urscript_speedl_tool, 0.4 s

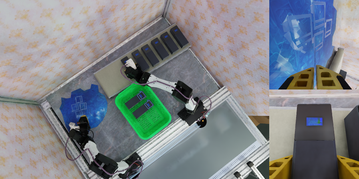R -27 1342 329, -35 75 56, 83 -2 55, 55. L -356 1378 -18, -12 56 82, -9 -83 55, 1. Camera 1424, 0 99 13, 100 0 0

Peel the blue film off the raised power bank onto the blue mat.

speedl(in_tool([-0.006, 0.003, 0.009, 0.00, 0.01, 0.00]), a=5) # right
rq_move(217) # right
speedl(in_tool([0.000, -0.001, 0.000, 0.00, 0.00, -0.02]), a=5) # left
rq_move(255) # left
